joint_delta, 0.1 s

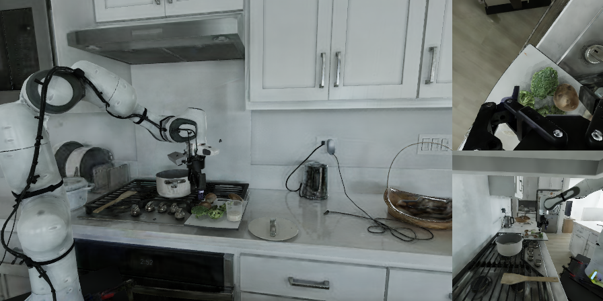R joints -1 -7 11 -127 1 118 16, 487 82 150, -4 -1 -100, 15 99 -1, 87. Camera 50 -806 496, 54 82 -16, 83 -55 -1

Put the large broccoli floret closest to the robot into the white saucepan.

R501514500502494526484500
